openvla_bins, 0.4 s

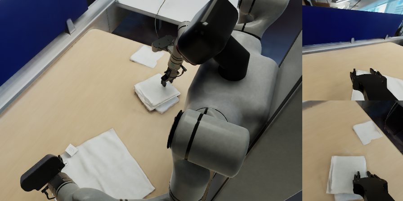R 78 -86 1118, -14 46 88, 80 -47 37, 36. L -336 213 771, -61 -10 79, 67 -60 44, 64. Camera 878, 0 -60 -80

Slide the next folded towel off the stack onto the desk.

128 128 128 128 127 129 0 128 128 128 128 128 128 255
